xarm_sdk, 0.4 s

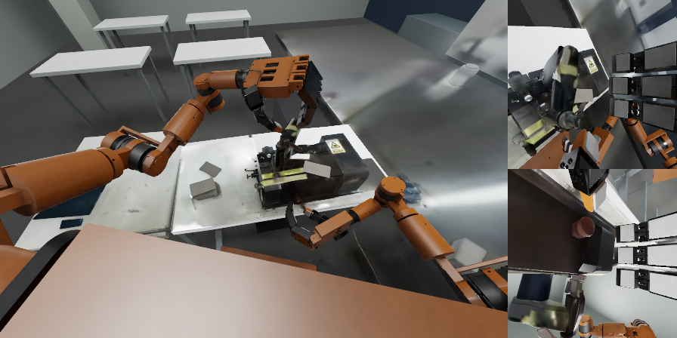R 410 -110 51, 86 45 -24, 23 -76 -60, 48, tips -133 -51 133, -149 -108 131, -125 -135 129, -102 -160 116. L 534 3 392, 6 -9 -99, 62 -78 11, 49, tips -133 60 129, -143 115 128, -118 142 127, -94 167 116. Base. Head 12 51. Camera 84 11 739, 59 13 -79, 19 -98 -2
right.set_servo_cartesian([410.4, -110.1, 51.1, -111.8, -49.5, -45.2])
right.set_gripper_position(361)
right.move_thumb(-132.8, -51.0, 132.9)
right.move_index(-149.3, -107.6, 131.5)
right.move_middle(-125.5, -134.9, 128.9)
right.move_ring(-102.3, -160.1, 116.1)
left.set_servo_cartesian([534.2, 2.6, 392.4, 173.8, 0.8, 38.6])
left.set_gripper_position(346)
left.move_thumb(-132.6, 59.9, 128.7)
left.move_index(-143.4, 115.3, 127.7)
left.move_middle(-118.4, 141.6, 127.2)
left.move_ring(-94.1, 166.5, 115.7)
base.move(0.0, 0.0, 0.0)
head.move(11.5, 51.5)

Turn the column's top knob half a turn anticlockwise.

right.set_servo_cartesian([411.0, -110.4, 51.1, -111.7, -49.4, -45.4])
right.set_gripper_position(354)
right.move_thumb(-132.9, -51.5, 132.5)
right.move_index(-148.6, -107.1, 131.4)
right.move_middle(-125.8, -135.1, 128.8)
right.move_ring(-102.8, -160.5, 116.0)
left.set_servo_cartesian([531.1, 4.0, 375.3, 173.9, 1.1, 38.5])
left.set_gripper_position(291)
left.move_thumb(-132.4, 60.1, 128.6)
left.move_index(-137.0, 109.3, 126.9)
left.move_middle(-112.0, 135.2, 126.5)
left.move_ring(-87.8, 159.8, 115.2)
head.move(11.4, 51.5)
